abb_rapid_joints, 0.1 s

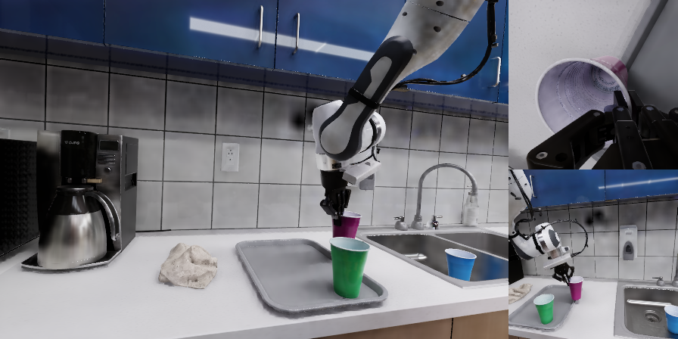R joints 5 12 -2 -127 -26 143 -4, 573 -14 139, 12 -27 -96, -40 87 -30, 9. Camera -61 439 311, 96 -28 -4, -27 -96 5
MoveAbsJ [5.1,11.6,-2.3,-127.5,-25.8,143.2,-3.8], vmax, fine, tool0;
g_MoveTo 9.2;

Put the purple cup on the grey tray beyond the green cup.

MoveAbsJ [7.6,10.8,-0.8,-127.0,-24.8,139.9,1.9], vmax, fine, tool0;
g_MoveTo 9.4;
